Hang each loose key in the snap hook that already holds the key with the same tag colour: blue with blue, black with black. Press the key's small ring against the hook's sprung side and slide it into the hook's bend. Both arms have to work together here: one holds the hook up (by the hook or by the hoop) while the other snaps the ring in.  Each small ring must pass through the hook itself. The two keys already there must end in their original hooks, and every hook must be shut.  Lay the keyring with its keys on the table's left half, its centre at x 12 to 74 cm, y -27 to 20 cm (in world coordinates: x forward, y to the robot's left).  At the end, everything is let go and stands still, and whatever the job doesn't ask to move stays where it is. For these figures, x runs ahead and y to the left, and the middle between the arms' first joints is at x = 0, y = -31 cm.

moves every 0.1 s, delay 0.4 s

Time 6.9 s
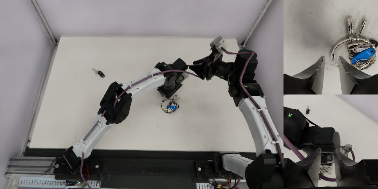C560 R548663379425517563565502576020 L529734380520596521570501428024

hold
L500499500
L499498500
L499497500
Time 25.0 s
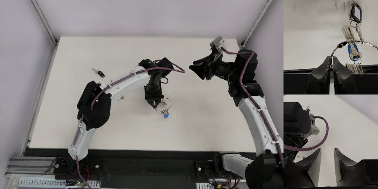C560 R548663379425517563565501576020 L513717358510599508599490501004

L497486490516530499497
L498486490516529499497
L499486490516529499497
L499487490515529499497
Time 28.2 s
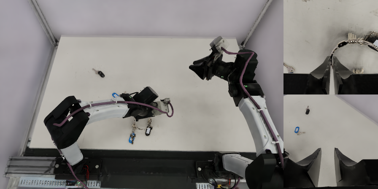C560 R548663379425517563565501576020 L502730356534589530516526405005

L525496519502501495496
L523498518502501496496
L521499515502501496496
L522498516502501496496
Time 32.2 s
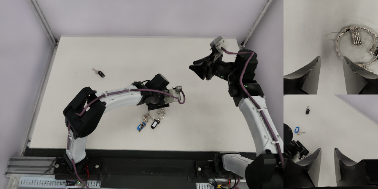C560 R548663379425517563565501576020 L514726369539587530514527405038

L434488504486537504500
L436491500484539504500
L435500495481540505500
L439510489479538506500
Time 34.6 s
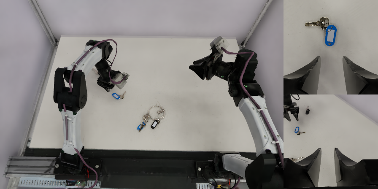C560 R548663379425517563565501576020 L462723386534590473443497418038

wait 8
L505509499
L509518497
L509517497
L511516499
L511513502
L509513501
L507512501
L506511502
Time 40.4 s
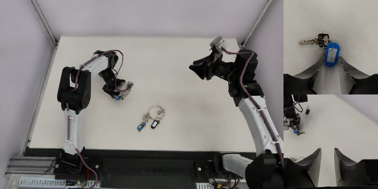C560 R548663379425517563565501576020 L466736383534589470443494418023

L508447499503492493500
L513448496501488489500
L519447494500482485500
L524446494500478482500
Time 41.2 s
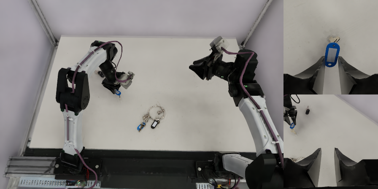C560 R548663379425517563565501576020 L469721381540586468450492414023

R473526495501487504500 L523462501501480482500
R467529493501483505500 L523460504502480482500
R466527492502482506500 L523460504502480481500
R468521492504482506500 L522462503502482482500
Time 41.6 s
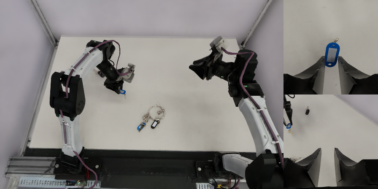C560 R547664379424516563564501577020 L475713376557577473468491406023

R466521490504481506500 L523461504503484482500
R465521490505480507500 L524460506504485483500
R467519489505482507500 L522463506504487484500
R466522488504481507500 L523466506505489486500
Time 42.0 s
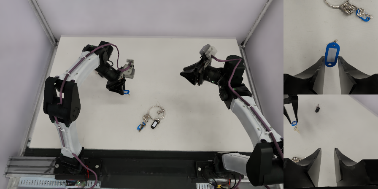C560 R539674377416515552553504584020 L480709373569570480485487402023

R466521487504481507500 L523467507507492487500
R469517489505482506500 L521470508507494489500
R468519488504482506500 L522471508508496490500
R469517488504483506500 L521472509508497491500
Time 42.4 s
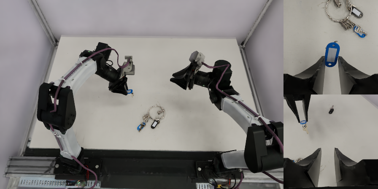C560 R530682376409510540541504591020 L483706372576564487497484401023

R473514488504485505500 L519473508509498492500
R475510489503488504500 L513474507509499493500
R478503492503491503500 L508475508509499493500
R480500494503493503500 L505475508509499494500
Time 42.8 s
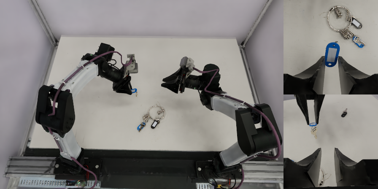C560 R521690375404505526526504596020 L488704372579560491503482402023

R484500497502495502500 L504476508509499494500
R486498499501497501500 L504476508509499494500
R488497501 L504476508509499494500
R488496501 L504477507509499494500
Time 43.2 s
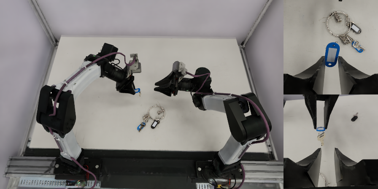C560 R512695372401501514514503599020 L492703371580559491503482402023

R488499503 L504482505507500495500
R489501504 L503491503504500497500
R489502505
R492502504 L500505500
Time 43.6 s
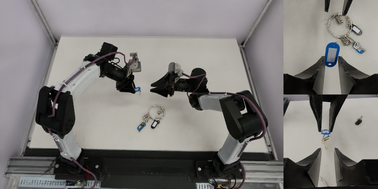C560 R509695371401500510510501599020 L492702372581559493504484401023

R495502504 L499505499
R497503504 L499504500
R498503504 L500504500
R498503504 L500503500
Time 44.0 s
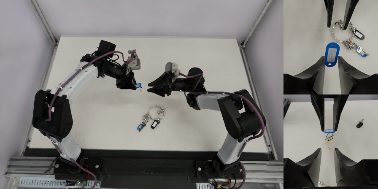C560 R505695371400499508508500600020 L493696374584555498503491400023

R498503503 L500503500
R499502501 L499503500
L500503500
L500503500
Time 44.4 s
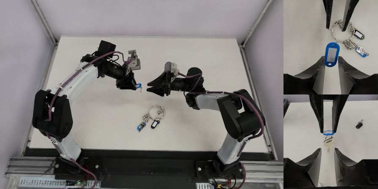C560 R505694371400499509509500600020 L493696373583555498503491400023

L500503500
L499502500
hold
hold
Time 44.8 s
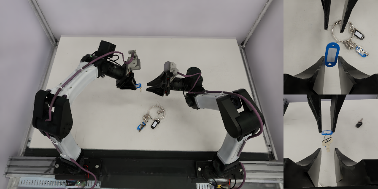C560 R504695372400500510510501600020 L493697373583555498503491401022

hold
R498499500 L500500498500493500500
R496499500 L500500497500485500500
R495498500 L500498497501478500500
R494499500 L501488503505474500500
R494500500 L503481510508471499500
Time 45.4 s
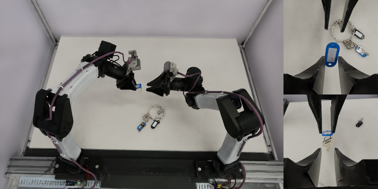C560 R504695372400500510510502599020 L493697373583555497504489401022

R494500501 L502482514508469499500
R495501501 L500487515507468499500
R495501501 L499488515507467499500
R495502501 L498487517507474499500
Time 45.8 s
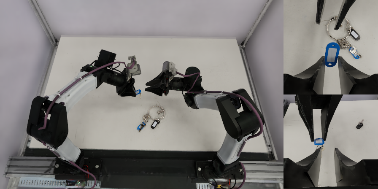C560 R503694372400499509509501600020 L493701368582557506519484403022

R495502501 L498484518507481498500
R495502502 L497484520508487498500
R495502502 L497486517507491498500
R495502502 L498486514507493498500
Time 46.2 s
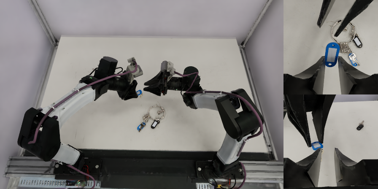C560 R501694371400499509509501600020 L493701366576559525541486410022

R495502501 L498486513507494498500
R497502501 L499487511507496498500
R499502502 L499489508505497498500
R499503501 L501492505504499498500
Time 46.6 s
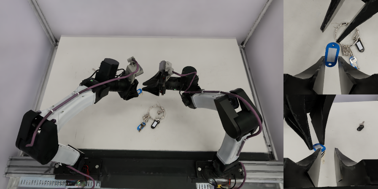C560 R499694372400500509509502600020 L493701368574560532549487414022

R499503500 L501496502
R500502500
R500501500 L499504498
L498505497
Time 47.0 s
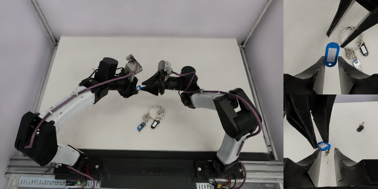C560 R498694372400499510510501600020 L493699370572558538553490416022

L499504498
L499503498
L499502499
L499502499
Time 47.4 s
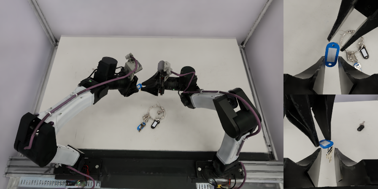C560 R498694372400500510510502600020 L494696371573555540553492415022

L499502499
L499502499
L499502499
L499502499
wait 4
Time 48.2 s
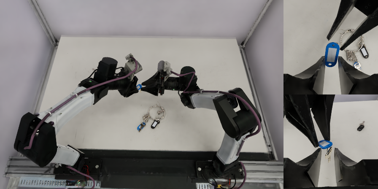C560 R498694372400500510510502600020 L493697371573555540553491415022

hold
hold
L501500500496503497500
L501500501491506495500
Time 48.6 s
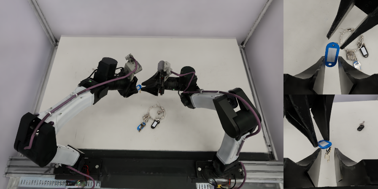C560 R498694372400500510510502600020 L493698371573556539553491416022

L501500501487509493500
L503497501486511492500
L506493499486512490500
L507491496486513489500
L506492495490511492500
L505493495494508494500
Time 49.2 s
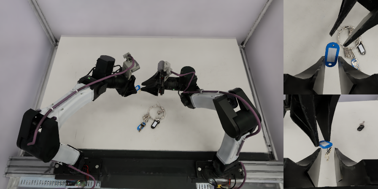C560 R498694372400500510510502600020 L492699371575557533550483415022

L505492495498506497500
L505492497500504498500
L504492500501503498500
L504493501502502499500
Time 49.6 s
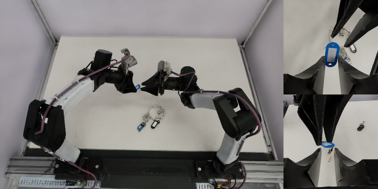C560 R498694372400500510510502600020 L492699372582554519541467415022

L503494502
L502497501
hold
L501501499
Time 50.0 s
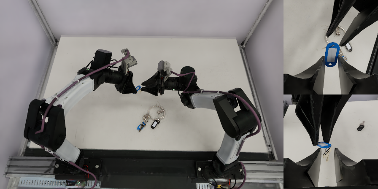C560 R498694372400500510510502600020 L493699371584552515538464415022

L501502499
hold
hold
hold
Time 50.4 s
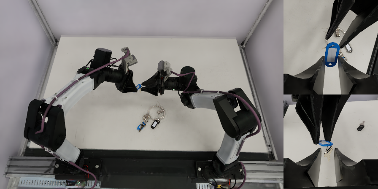C560 R498694372400500510510502600020 L493697371584552515537465414022

hold
R499500500
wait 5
R499500500500500501481
R499500500500500501481
R499500500500500501489
hold
hold
hold
hold
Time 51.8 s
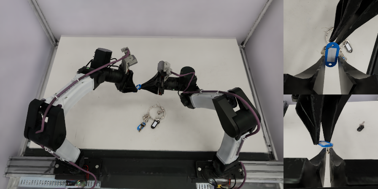C560 R498694372400499510510501600003 L493697371584552515537465414022

hold
hold
hold
R500500500508500499499
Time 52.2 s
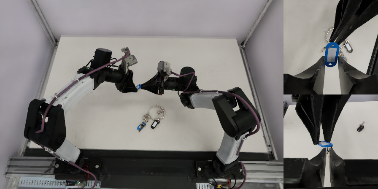C560 R498694372400499510510502600003 L493697371584552515537465414022

R500500500515500498499
R500500500522500497499
R500500500526500497499
R501499500527500496499
R501499499528500496499
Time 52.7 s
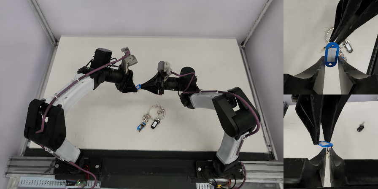C560 R498694372400499510510502599003 L493697371584552515537465414022

R501498499521500497499
R501498499514500498499 L501499499
R501498499507500498499
R501498499504500498499
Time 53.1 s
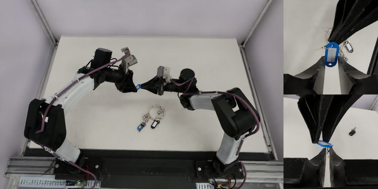C560 R498695372400499509509479597002 L493698372584552515537465414022

R501498499503500498499
R502498499
R501498499
R501498499
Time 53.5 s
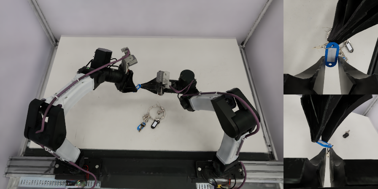C560 R497695372400499509509467594002 L493698372584552516538465414022

R501498499
R500498499
hold
L500499500500500500514
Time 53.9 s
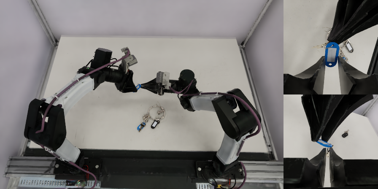C560 R498695372400500509508464593002 L493698372584552515537465414022

L500499500500500500511
L500500500500500500508
R500498500
R500498500
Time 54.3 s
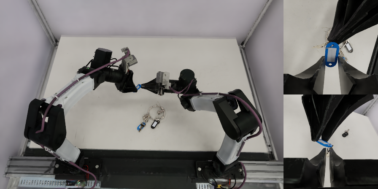C560 R498695372400501509508464593002 L493698371584552515537465414023

R500498500
R500498500 L498500501
R500498500 L497499501
R501498500502500500499 L494497500
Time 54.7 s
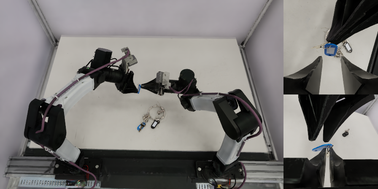C560 R498695372400501509508465593002 L493697371585551514536465414033

R501498500504500500499 L492495499
R503498500508500498499 L487492497
R505498500512501496499 L482489496
R507498500516501493499 L476484496
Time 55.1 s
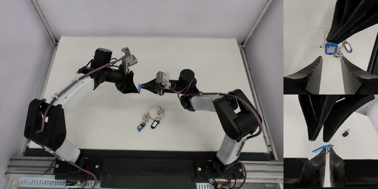C560 R498695372400501509508465593002 L493697371585551514536465414033

R508501500516501492499 L475480495
R507505500513501492499 L480480496
R509509500512501490499 L487482497
R511512501513502487499 L493485498
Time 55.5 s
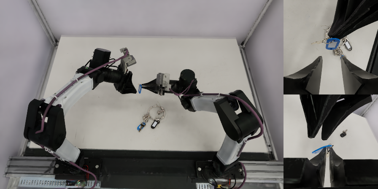C560 R498694372400501509508458590002 L491698371584552514537464414033

R513511500514502486499 L495488498
R513509500514502486499 L495488500
R512511500512501487499 L496487501
R512513500510501487499 L496488501
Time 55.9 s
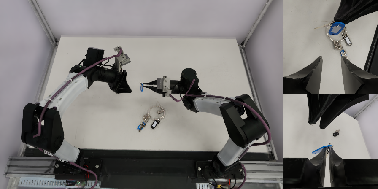C560 R500693371401506510505444583002 L486695370584552514537463415033

R511513500510501487499 L498491500
R511510500510501487499 L499497499
R508507500508500491499
R505506501504500494499 L500503500
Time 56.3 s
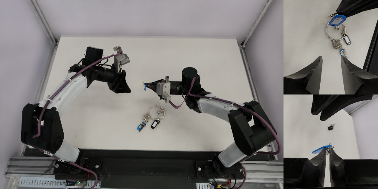C560 R503692371402513513501433574002 L485695369584552514537463414033

R502505502501500496499 L500502501
R501504501 L500502501
R501503501 L500502501
L500502501
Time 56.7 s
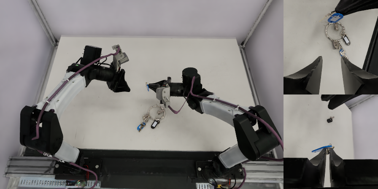C560 R506694371404522516494425566002 L485692369585551514536465414033

L500502501
R498498501 L500502501
R498497501 L500502501
R499498501 L500502501
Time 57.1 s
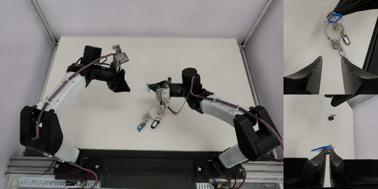C560 R507696371405525517492425566002 L485692369585551514536465414033

hold
L500502501
hold
hold
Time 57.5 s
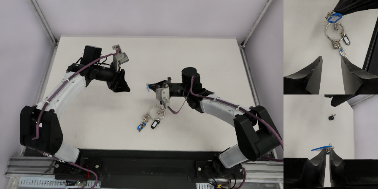C560 R506695371405525517492425566002 L485692369585551514536465414033

hold
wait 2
R518498500501503492499 L506504497499499505479
R538496500502507484499 L512508494498498510479
R556493501503511478499 L517512492498497515485
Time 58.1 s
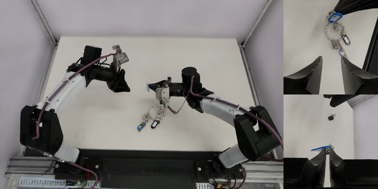C560 R506695371405525517492425566002 L485692369584552514536465414033

R566491500504514474499 L521514489497496518500
R568498498502514471499 L518516489496494520500
R569509495499515468499 L514517491495492521500
R568515494495515468499 L513517491495491522500
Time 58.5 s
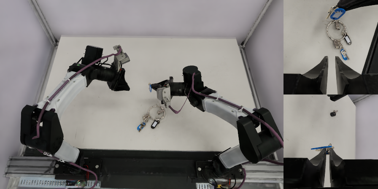C560 R509695371406530517489426566002 L485693370583553515537465414012

R568515493494516469499 L512517491496491522500
R562513493489518473499 L511517490496491522500
R558511493486520477499 L510517489496491522500
R551510492482523481499 L510516490496490522500
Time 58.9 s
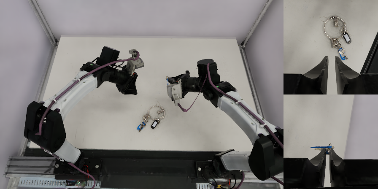C560 R529687374420549535480424562002 L494696366573567513542471414012

R548512493479525484499 L510516490497490522500
R546516492475527486499 L510515489497491522500
R547518492473529488499 L509515488498491523500
R547516490473530489499 L507514488498491522500
